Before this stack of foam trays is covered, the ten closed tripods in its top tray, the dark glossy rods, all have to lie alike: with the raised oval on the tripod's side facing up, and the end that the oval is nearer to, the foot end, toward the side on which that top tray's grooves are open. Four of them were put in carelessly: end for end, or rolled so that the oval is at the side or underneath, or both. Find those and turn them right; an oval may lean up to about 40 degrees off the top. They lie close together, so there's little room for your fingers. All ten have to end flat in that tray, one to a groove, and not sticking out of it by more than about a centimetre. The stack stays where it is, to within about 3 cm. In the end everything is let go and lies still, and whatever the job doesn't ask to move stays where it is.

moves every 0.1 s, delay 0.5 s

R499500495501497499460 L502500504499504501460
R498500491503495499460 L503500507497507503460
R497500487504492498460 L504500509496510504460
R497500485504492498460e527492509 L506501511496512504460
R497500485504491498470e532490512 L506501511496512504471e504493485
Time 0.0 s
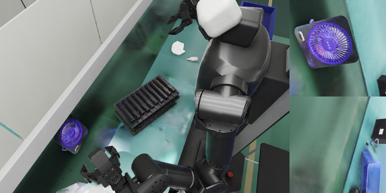C555 R534694513419559500498498600093e615688443 L448694313443557559572502569092e560685292

R501503490503494497480 L503502507498507502481e504494487
R499502490503495497491 L503502505497507502492
R498501487504493498500e520491509 L505501509496510503500
R497501484504491498500e524488512 L506501511495511504500
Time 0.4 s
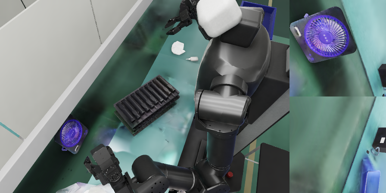C555 R533693509420560496491494599051e617688443 L449694316447557563579508560051e560685291

R501503490503494497500 L504501507497507502500
R499501490503494498500 L504501508498507502500
R497500487504493498500 L504500510497510504500
R497500484504491497500e514490511 L505501511496512504500
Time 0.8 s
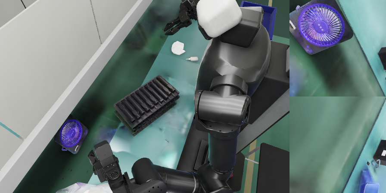C555 R532693505422562492481489598027e625685446 L451694319453557567586514549028e561683287

R498501490503494498500e514490511 L503501506497507502500e498493489
R499502491503494498500 L504501507497507502500e498493489
R498502487503493498500 L505501509496510504500
R497500484504491498500 L506501512496512504500
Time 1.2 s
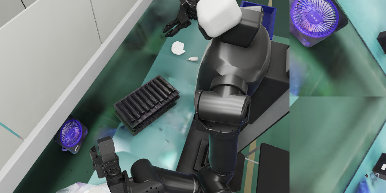C555 R531693500425565487471485594026e631681450 L453693323459558570591522535027e561681284

R499501490503494498500 L504501507497507502500
R499501491503495498500e508492509 L503501507497508502500
R498501487504493498500e509490511 L504500510497511504500
R498501484504491497500 L505500511496512504500e492490487
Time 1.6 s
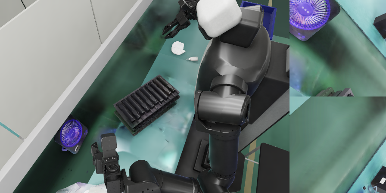C555 R530693495428567483462481590026e635679453 L454693327465560572593528522027e560679280

R499501490502494498500 L503500507497507502500e496491488
R498500490503494499500 L503501506497507503500
R497500487504493498500 L505501509497510504500
R497501484504491497500 L506501511496512504500
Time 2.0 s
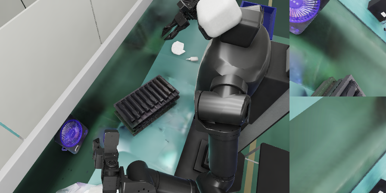C555 R529693491431569481454478586026e636677455 L456693330471562573594532510027e558678278

R498501490503494498500 L503500507497507502500
R498500490503494499500e504492510 L502500508497507502500e493491490
R497500487504493499500e504490512 L504500510496510504500e490488488
R498501485504491497500 L506501511495512505500
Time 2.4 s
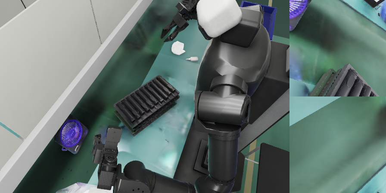C555 R528693486435573477445475580026e638674459 L458693334478564574592538495027e555674274

R499501490502494498500 L504501506498507502500
R498500490503494499500 L503500507498507502500
R497500487504493498500 L504500509496510504500
R497500485505491498500 L505500512495512505500e485487491
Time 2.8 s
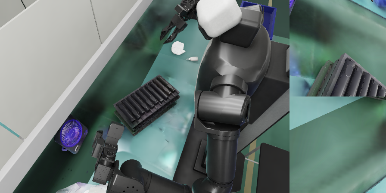C555 R527693482439575475437473573026e638672463 L459693337485567573589542481027e551672272

R498499491503494499500 L502501507497507502500e490489491
R498500490502495499500e500491512 L503501506497507502500
R497499487504493498500e498488516 L504500509497510504500
R498500484505491497500 L505499511496512505500
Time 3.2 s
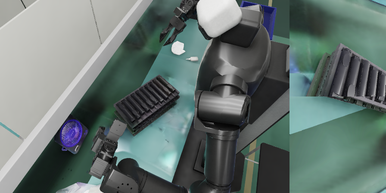C555 R527693478443577473431472567026e639670466 L461693340490569572585544470027e548669270

R498500490503494498500 L503500507497507502500
R498500491502494499500 L503501507497508502500e488489495
R497500488503493498500 L504501509496510504500e484486494
R497500486504492498500 L504500510495512505500
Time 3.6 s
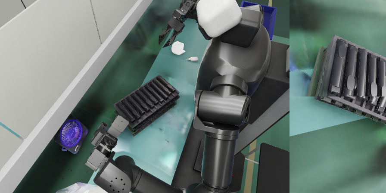C555 R525693473447580472424470557026e638666471 L463693344496572569576547456027e543665267

R498499491503494499500 L503500506497507503500
R498500490503494499500e495489513 L502500506497507503500
R497500488504493498500e492486516 L504501509497510504500
R497500485505491497500 L504500511496512504500
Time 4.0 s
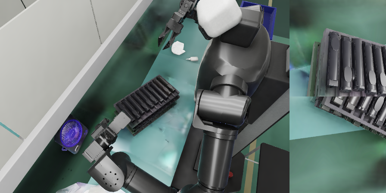C555 R525693468452583471418470549026e636663475 L465693348501575566568548444027e538662266

R498500490503494499500 L502500506497507502500e487489498
R498499491503494499500 L502500507497507503500e487488498
R497500488504493498500 L504500509496510504500
R496499485505491498500 L505500511495512505500
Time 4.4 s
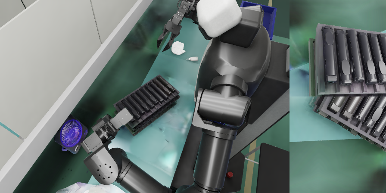C555 R524692465456585470414469541026e634660479 L466693350505578563559549436027e533659265

R498499490503494499500 L502500506497508503500
R498499491503494499500 L502500507498508503500
R498500489504493498500 L504500509496510504500
R497499486504491498500 L505500511496511504500e482491506
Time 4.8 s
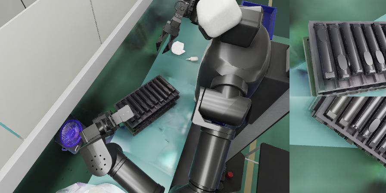C555 R523692459462588471409470529026e630656485 L468692354510581558546548425027e527655266

R498499491503494499500 L503499508498507503500e487489502
R497499492503495499500e488490509 L502500506497507503500
R497500488504493498500e483490510 L504500509496510504500
R497499486505491498500 L504499512496512504500
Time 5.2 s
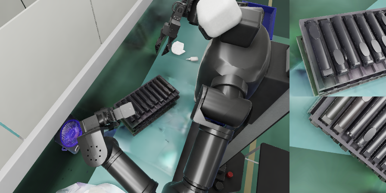C555 R522692455466590472406471519026e625653489 L469693357513585552533546417027e522654268

R498499491503494499500 L502499508498507503500e487492505
R497499490502494499500 L502499509498507503500e487489504
R497500488503493498500 L503501507495510504500
R495499485504492498500e477496505 L505500511496512505500
